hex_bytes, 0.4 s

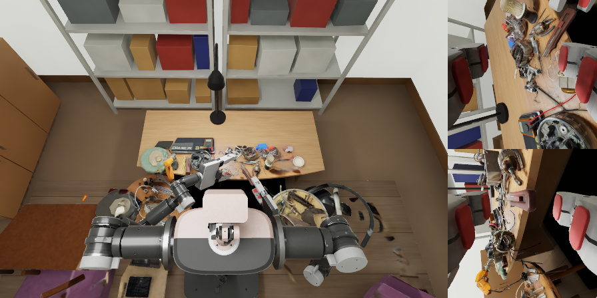R 218 1468 504, -35 37 86, 12 93 -35, 97. L 62 1282 554, 63 60 50, -25 76 -59, 106. Camera 1494, 1 89 46, 100 -1 0

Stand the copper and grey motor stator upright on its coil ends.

7EF7767408067F97F800180080080080080080000C
